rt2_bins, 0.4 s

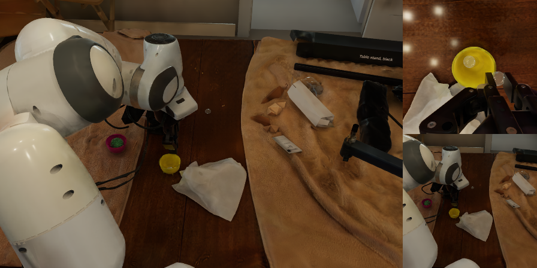R 576 -200 61, -3 -2 -100, 91 -42 -2, 19. Camera -206 -37 892, 68 -21 -70, -31 -95 -2

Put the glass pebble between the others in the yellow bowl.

0 120 134 126 127 128 124 255
